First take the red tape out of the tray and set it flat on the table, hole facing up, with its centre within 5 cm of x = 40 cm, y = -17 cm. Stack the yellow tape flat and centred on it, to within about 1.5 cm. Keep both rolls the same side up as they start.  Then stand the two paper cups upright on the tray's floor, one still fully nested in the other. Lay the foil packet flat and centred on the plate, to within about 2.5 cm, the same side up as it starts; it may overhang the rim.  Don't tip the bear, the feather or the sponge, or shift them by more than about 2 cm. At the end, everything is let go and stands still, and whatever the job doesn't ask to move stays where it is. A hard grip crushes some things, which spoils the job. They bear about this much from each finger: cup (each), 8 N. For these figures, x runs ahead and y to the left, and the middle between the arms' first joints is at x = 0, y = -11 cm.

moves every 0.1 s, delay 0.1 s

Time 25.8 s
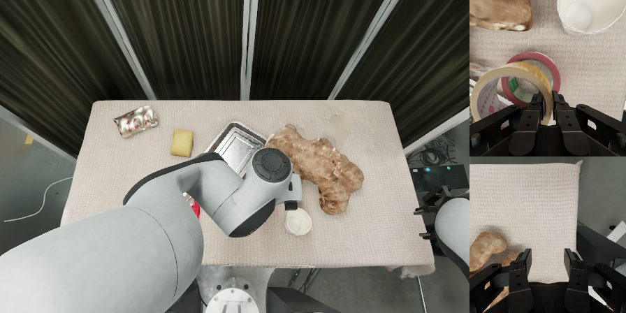C567 R611652271500600500500500400042e559550170 L518686289501600500500500400011e453550225

L507504494
L507504495
L508503495
L507501496
L506498496
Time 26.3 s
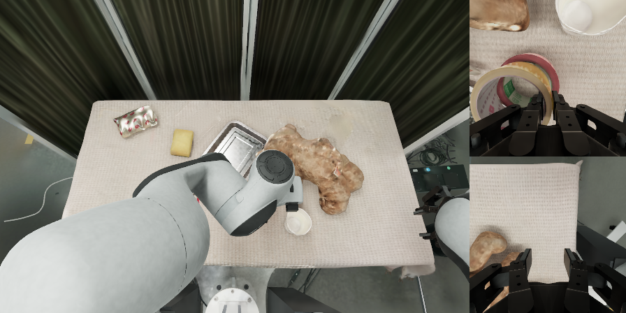C567 R611652271500600500500500400042e559550170 L519690288500600499500499400011e454551228

L505496496
L504495497
L504494497
L504494497
L503495497
L502495497
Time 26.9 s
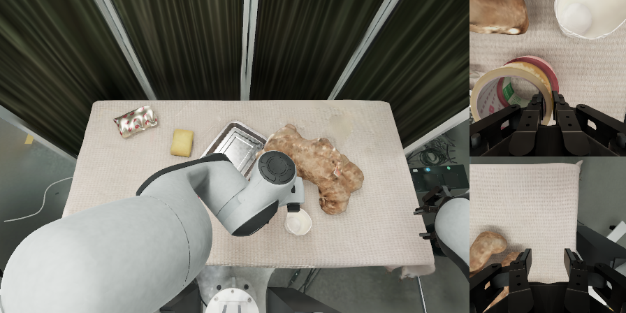C567 R611652271500600500500500400042e559550170 L521690288500600499500499400011e455552229

L499496498
L498496499
L497497499
L496498499
L496499498
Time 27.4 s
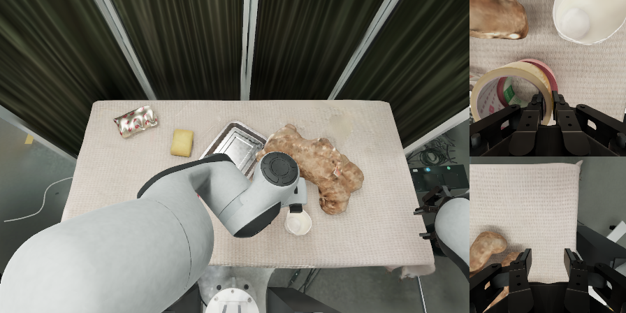C567 R611652271500600500500500400042e559550170 L522689288500600500500500400011e455551228

L496500497
L496501497
L497501498
L498500499
hold
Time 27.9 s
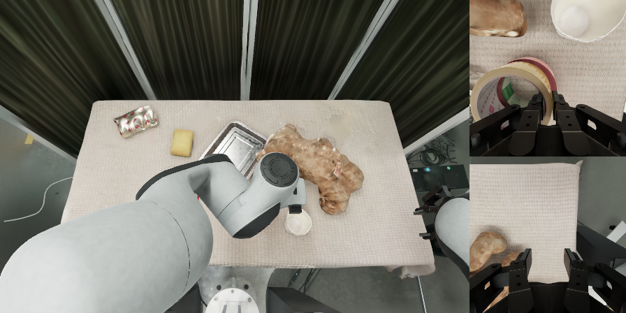C567 R611652271500600500500500400042e559550170 L521689287500600500500500400011e455551228

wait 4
L501503498
L501505497
L502508496
L503510495
L504509497
L505507498
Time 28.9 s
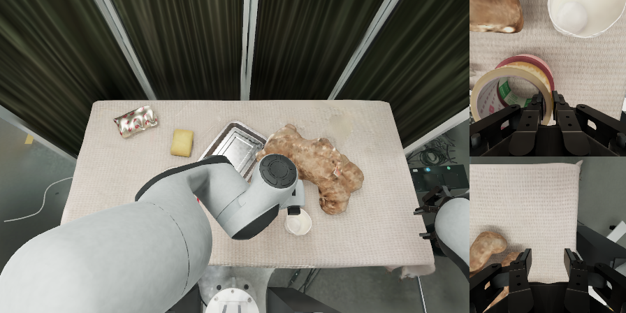C567 R611652271500600500500500400042e559550170 L520690286499600499500499400011e455551228

L506506500
L506506501
L506506502501501498530
L506506502501501498530
L505505502501501498528
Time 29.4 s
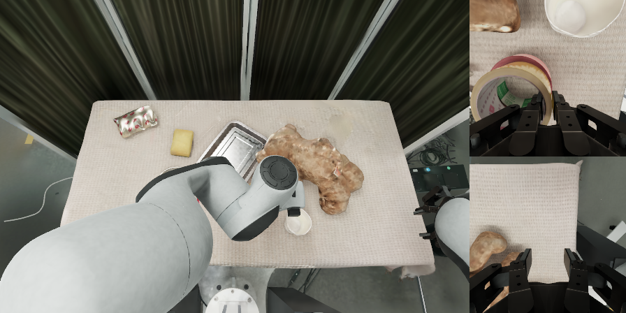C567 R611652271500600500500500400042e559550170 L520690286499600499500499400016e455551228

L504505501501500499520
L502504500501500500511
L501503500
hold
hold
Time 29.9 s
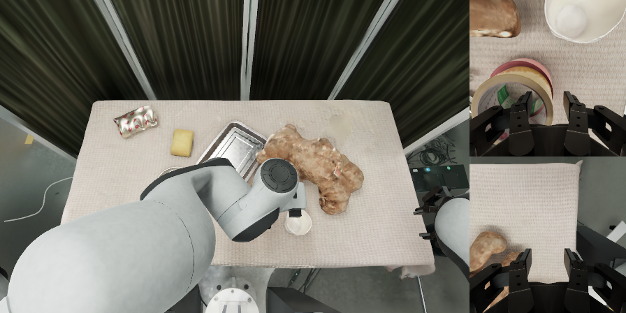C567 R611652271500600500500500400042e559550170 L521692286500600500500500400040e455552228

L499499501
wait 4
L500486500
L500473500
L500457500
L499444498
L502444493498498500500
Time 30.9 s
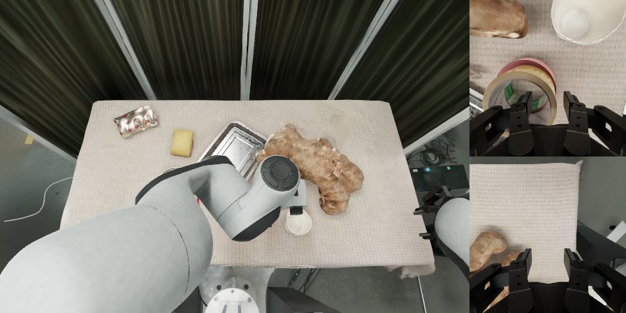C567 R611652271500600500500500400042e559550170 L521685288500600502502502400040e454550224

L505449489498495500500
L509467485497489500540
L511484482497483500540
L514497481496477501540
L517505480496475501533
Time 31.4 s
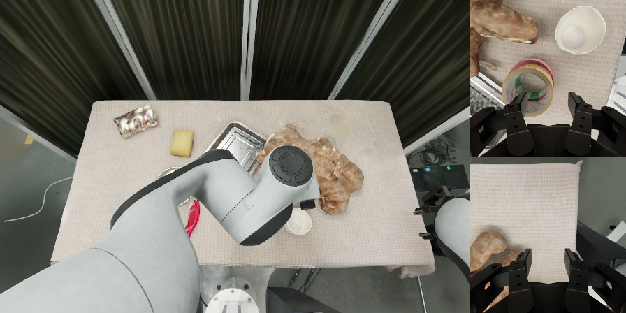C567 R611652271500600500500500400042e559550170 L524673286501600504514503401056e451547215

L518507480496474501525
L520508482496474500516
L521509484497474500507
L521509486497474500500
L523510486498474500500
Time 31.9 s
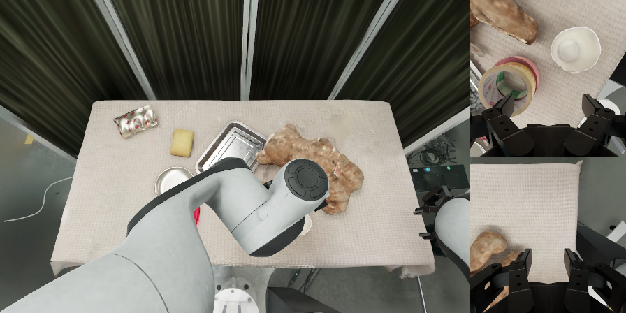C567 R611652271500600500500500400042e559550170 L529675280500600502546501411085e453548216

L524510487498474500500
L525510487499473500500
L526510487499473500500
L525510487499474500500
L523509488498475499500
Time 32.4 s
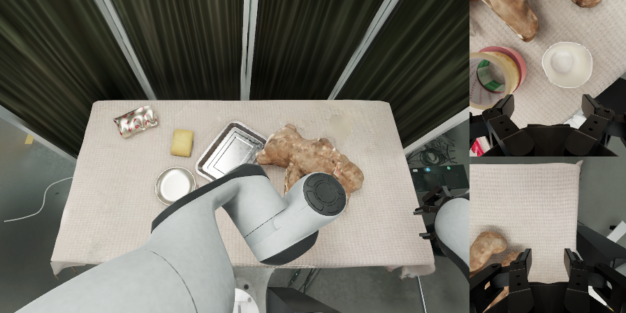C567 R611652271500600500500500400042e559550170 L536678275499600502573502432085e455549219

L517507492498482499500
L515506494498484499500
L513505496499486500500
L513505496499487500500
L513505495499488500500
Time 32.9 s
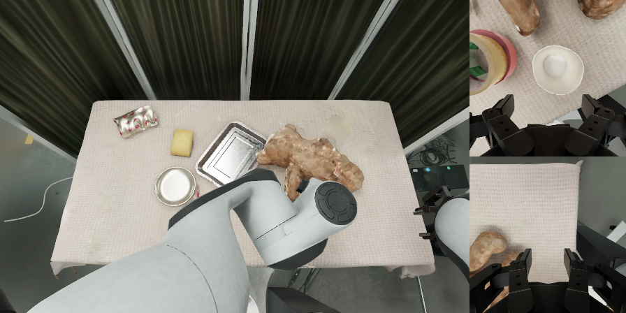C567 R611652271500600500500500400042e559550170 L541680271500600501587501451085e458550221

L513505495499488500500
L513505495499489500500
L511504497499491500500
L509503499499494499500
L507502501499497499500
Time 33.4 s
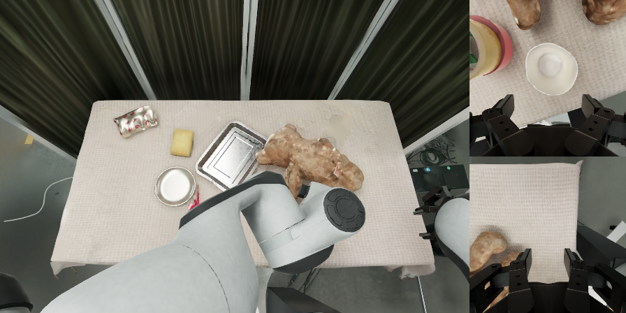C567 R611652271500600500500500400042e559550170 L544682269500600501593501465085e459551222

L505501502
L504501502
L504501501
L503501501
L502501500
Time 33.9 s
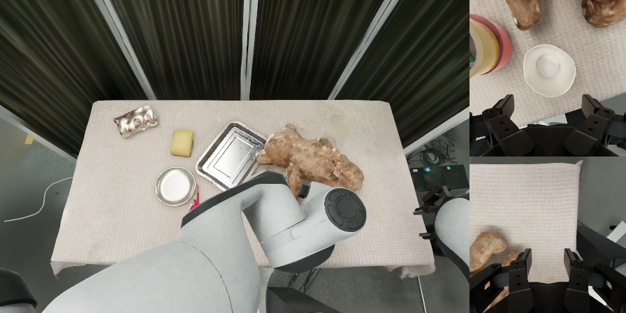C567 R611652271500600500500500400042e559550170 L545682269500600501594500466085e460551223

hold
hold
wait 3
L498511498
L498522497
L498536498
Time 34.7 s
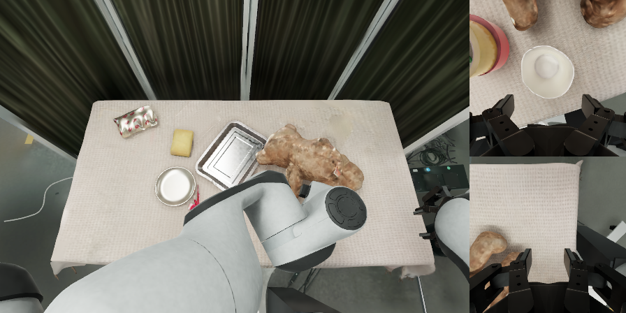C567 R611652271500600500500500400042e559550170 L545683269500600500594500466085e461553225

L498547499
L500543504
L502536507
L506523513
L509512518
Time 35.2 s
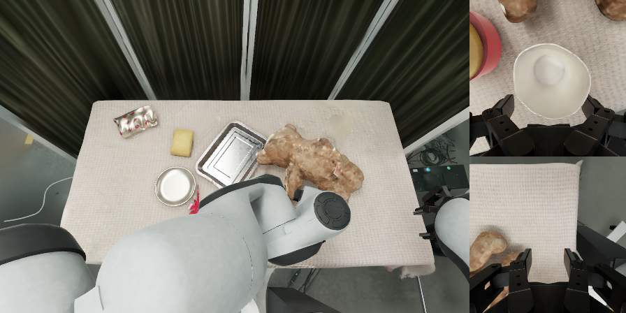C567 R611652271500600500500500400042e559550170 L544696270500600499594500466085e465557232

L512506521
L512504522
L509504515
L505503509
L503503503501502501485
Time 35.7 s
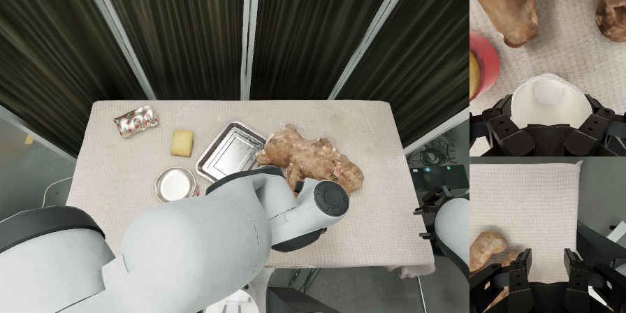C567 R611652271500600500500500400042e559550170 L547699277501600499594499467085e468560237

L501501501501502501485
L501500501501502501488
hold
hold
hold
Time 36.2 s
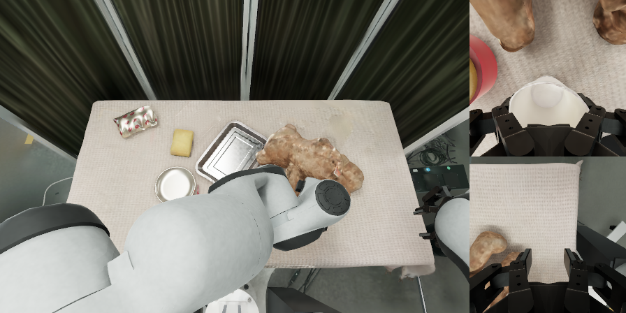C567 R611652271500600500500500400042e559550170 L548699277501600500594499466070e468560237

hold
hold
hold
hold
hold
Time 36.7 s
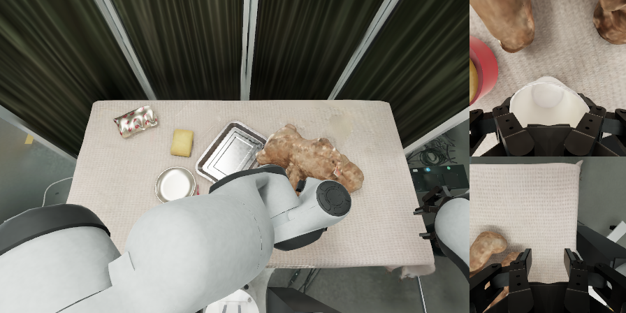C567 R611652271500600500500500400042e559550170 L548699277500600500594500466070e468560237

L499486498
L499473497
L498450497
L498429497
L497438496
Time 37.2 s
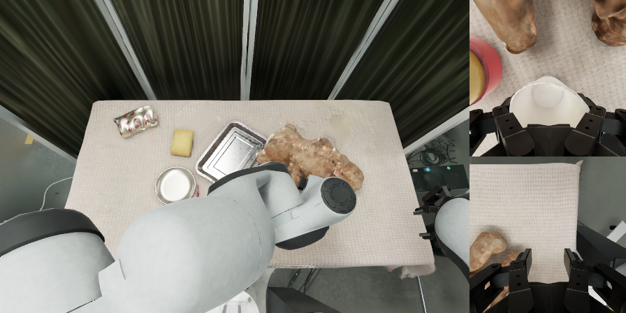C567 R611652271500600500500500400042e559550170 L548694278499600500594501466070e467559235

L495456496
L494478495
L493494494
L494500493
L494500495
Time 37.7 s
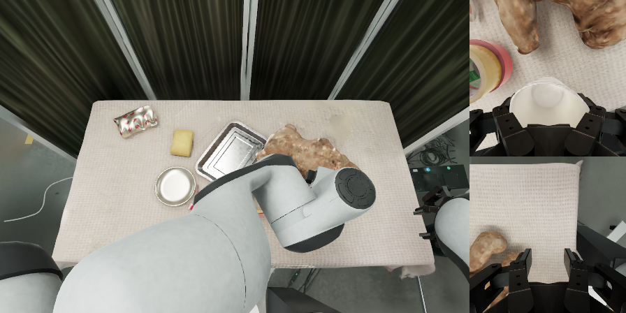C567 R611652271500600500500500400042e559550170 L548681278499600501594501466070e462554228

L497498497
L499496499
L501495499
L502496500
L501498500
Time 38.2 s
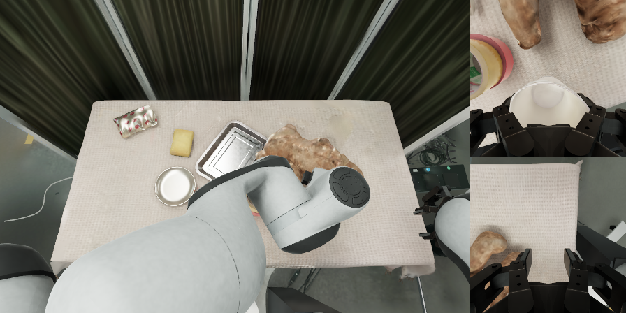C567 R611652271500600500500500400042e559550170 L547681277500600499594500465070e462553227

hold
L501502501
L501502501
L501502501
L501502501
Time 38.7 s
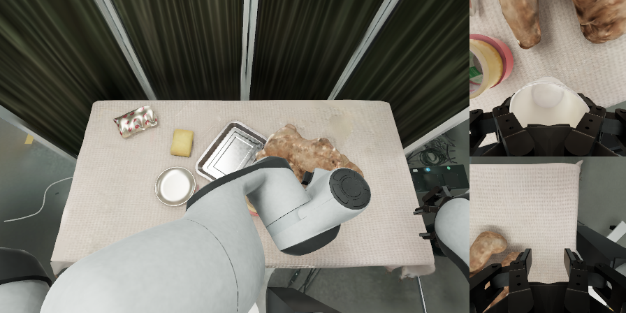C567 R611652271500600500500500400042e559550170 L547680276500600500594500465070e461553227

L501502501
L501501501
L501501501
L501501501
L501501501
L501501501
L501501501
L501501501
L501501501
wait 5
L494480509
L485460518500501501500
L475455526500503501500
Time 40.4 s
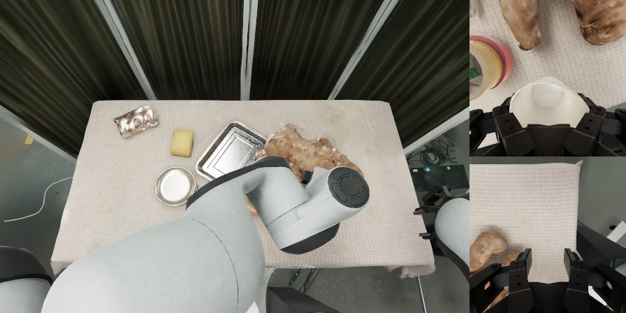C567 R611652271500600500500500400042e559550170 L547679278501600500594499466070e461553227

L466455531500504502500
L461462531500504502500
L468475520499503502500
L468483519499503502500
L468487520499504502500
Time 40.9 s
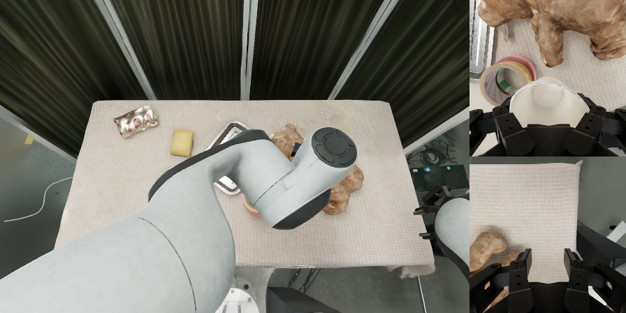C567 R611652271500600500500500400042e559550170 L538666291502600501593499464070e455550223

L464487525499504502500
L470488519498503502500
L469490522498503502500
L469492523498504502500
L466494527498504502500
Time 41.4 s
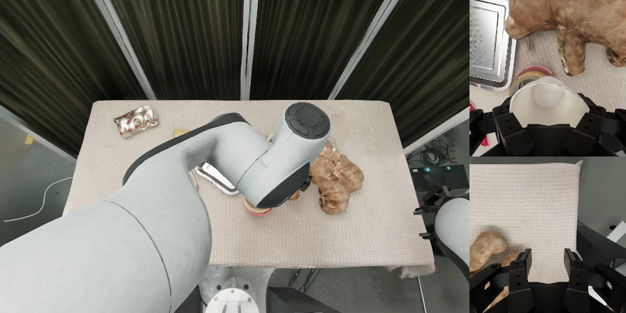C567 R611652271500600500500500400042e559550170 L529665300501600501592499461070e453549223

L472496521498504502500
L472501523498503502500
L473507524498504502500
L471512529498504502500
L477510524498504501500
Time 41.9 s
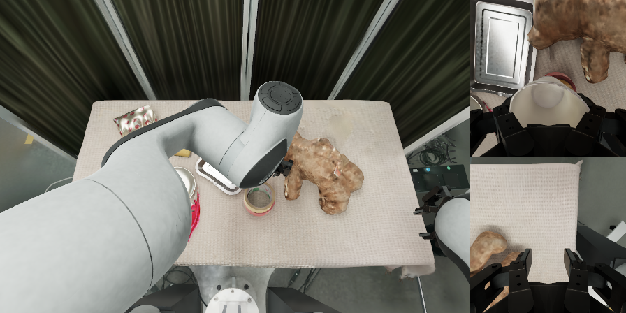C567 R611652271500600500500500400042e559550170 L519665310501600501591500459070e452550226

L478515526499504501500
L479519528500504501500
L477523532500505501500
L481519526500504501500
L481523528500504501500
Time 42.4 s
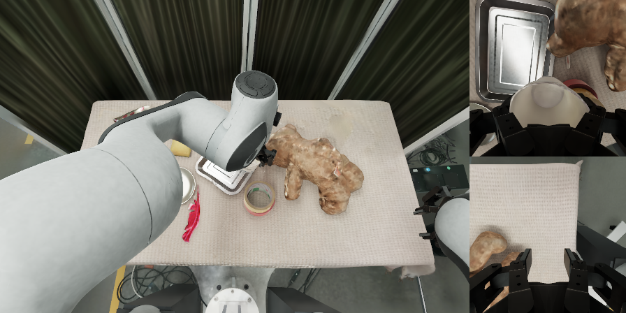C567 R611652271500600500500500400042e559550170 L510672321501600499590499456070e451553233

L482526528501505501500
L480529531501505502500
L484524525501505502500
L485526524500504501500
L487526523501504501500
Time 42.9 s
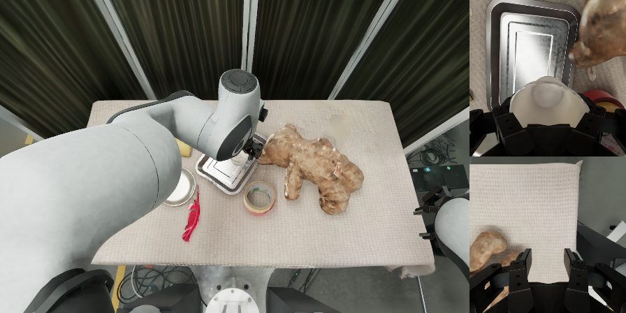C567 R611652271500600500500500400042e559550170 L503681329501600499589499454070e452557242

L488526522501504501500
L488524520501504501500
L490520517501504501500
L493516513501504501500
L495513510501503501500
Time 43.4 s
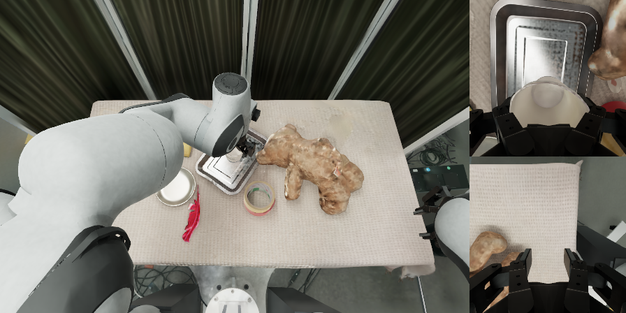C567 R611652271500600500500500400042e559550170 L500690334501600499588499452070e452561248

L496511508
L497509507
L496509507
L496508506
L496509506
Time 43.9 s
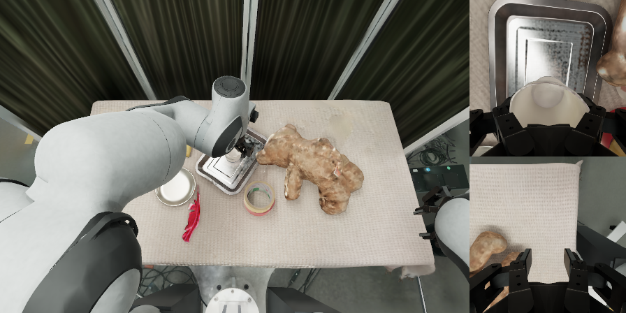C567 R611652271500600500500500400042e559550170 L499694336501600499587499452070e453564251

L497506505
L497503505
L498501505
L498499504
L498499504
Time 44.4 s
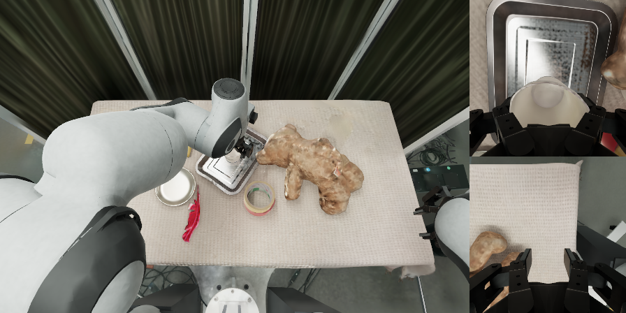C567 R611652271500600500500500400042e559550170 L499696336501600499588499452070e453565253

L497499504
L498499503
L498499502
hold
hold
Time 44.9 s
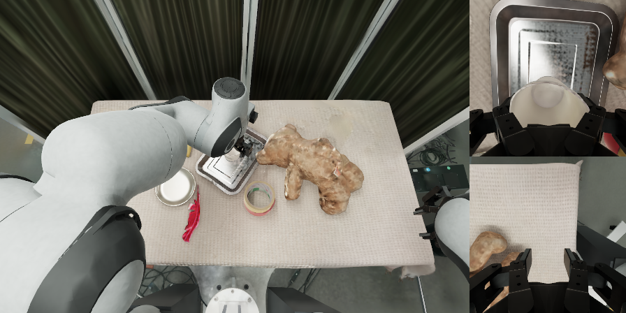C567 R611652271500600500500500400042e559550170 L498696337500600500587500450070e453565253

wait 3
L501505499
L501509499
L501509499
L501507500
L501503500500500500515
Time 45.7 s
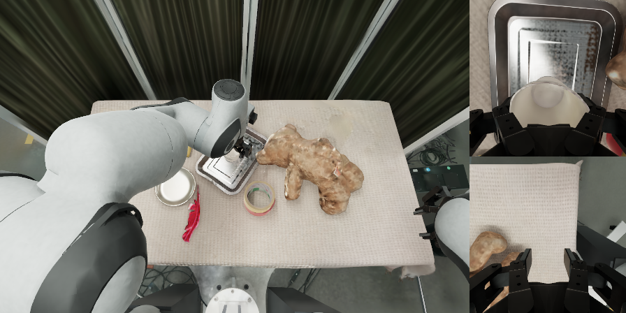C567 R611652271500600500500500400042e559550170 L498698337500600500586500450070e453565254

L501500501500500500515
L501500500500500500513
hold
hold
hold
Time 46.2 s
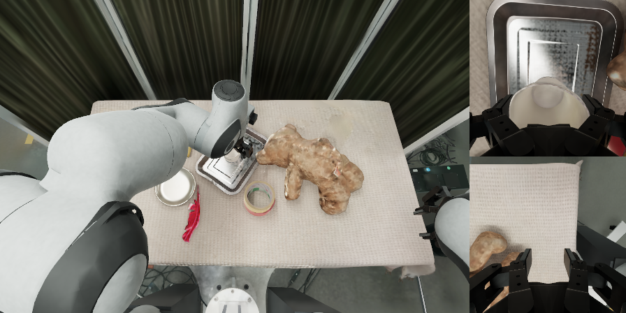C567 R611652271500600500500500400042e559550170 L498698337500600500586500449085e453565254

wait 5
L500487500
L500473500
L499457499
L498443496
L484445499498501500500
L472452503497503499500
L470468502497504499500
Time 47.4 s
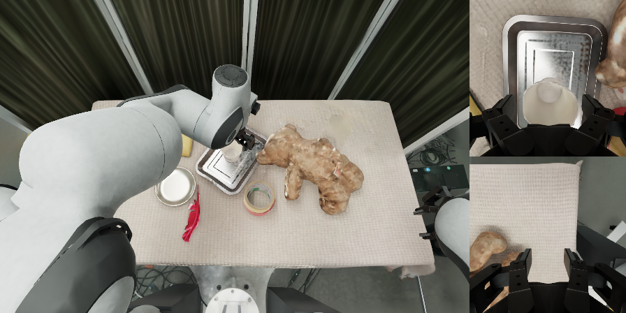C567 R611652271500600500500500400042e559550170 L497683341499600502585502448085e451562249

L464485505496506499500
L462496506496508498500
L460502508496510498500
L469502506496508498500
L468504508496507498500
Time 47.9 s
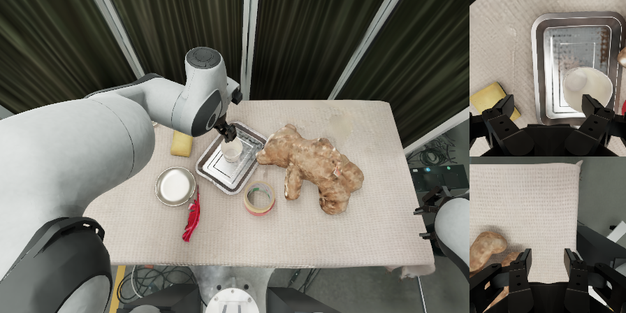C567 R611652271500600500500500400042e559550170 L484680345500600502580501441085e447560248

L468505510496508497500
L464506513496509497500
L471505510496507498500
L468505512496507498500
L467505513496508498500
